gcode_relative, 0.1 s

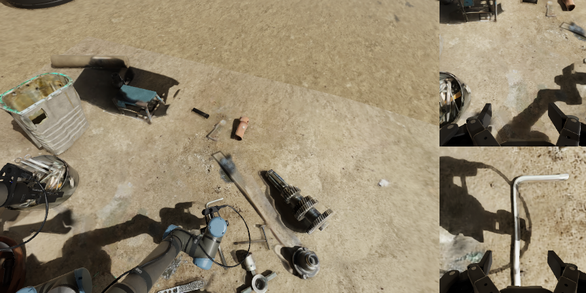R 551 -321 38, 19 15 -97, 63 -78 0, 88. L 373 266 428, 48 0 -88, -1 -100 -1, 87. Camera 328 -442 1171, 52 21 -83, 37 -93 0

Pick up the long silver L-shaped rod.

T1 G91 G1 X0.1 Y1.1 Z-1.7 A0.0 B0.0 C0.0 S47.6
